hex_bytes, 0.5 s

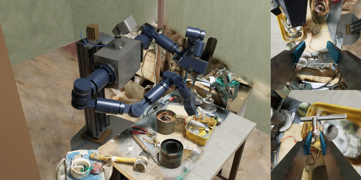R 376 1189 1472, 47 88 9, -9 15 -98, 17. L 336 1055 1624, -21 94 -28, -80 0 60, 51. Base. Head 5 58. Camera 1295, 0 56 83, 100 0 0

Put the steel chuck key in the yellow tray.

8897FA8B57668827ACFFF80080080080080080072E800800800800800
